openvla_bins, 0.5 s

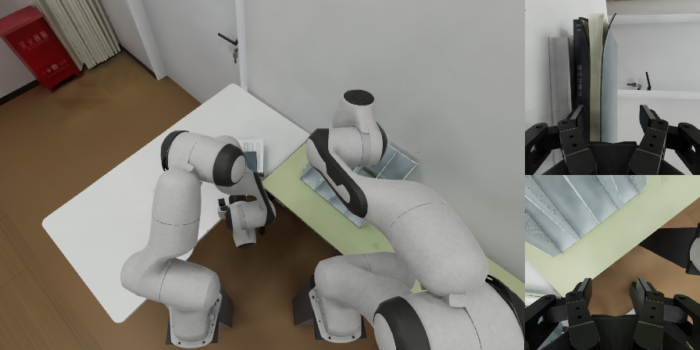R 222 -9 940, 0 52 85, 15 84 -52, 50. L -128 8 1260, -21 -78 59, -1 -60 -80, 60. Camera 1154, 1 -50 -86

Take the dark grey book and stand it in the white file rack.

128 128 128 128 128 128 150 128 128 128 128 128 128 47
